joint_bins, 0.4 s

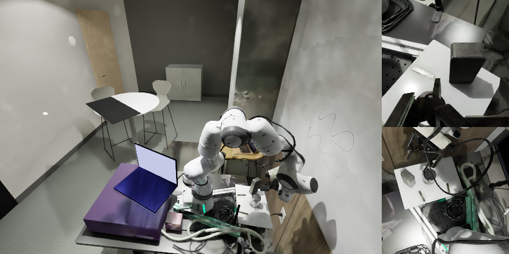R joints -46 12 40 -135 26 110 36, 376 90 187, -42 58 -69, 83 56 -3, 75. Camera 26 -770 1091, -11 85 -51, 99 13 0

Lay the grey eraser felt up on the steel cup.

134 142 130 116 129 152 128 188
